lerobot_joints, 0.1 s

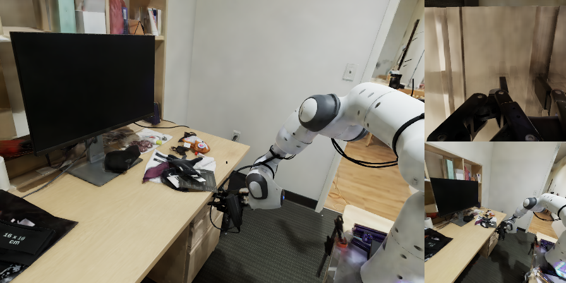R joints -43 83 15 -80 127 137 -84, 651 -257 -149, 90 10 -43, 43 5 90, 38. Camera 183 597 597, 45 -79 -42, -83 -54 12
{"j1.pos": -43.2, "j2.pos": 83.3, "j3.pos": 14.6, "j4.pos": -79.6, "j5.pos": 126.8, "j6.pos": 137.5, "j7.pos": -84.0, "grip.pos": 43}

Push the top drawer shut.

{"j1.pos": -43.1, "j2.pos": 85.5, "j3.pos": 14.5, "j4.pos": -76.0, "j5.pos": 126.2, "j6.pos": 135.9, "j7.pos": -83.0, "grip.pos": 44}
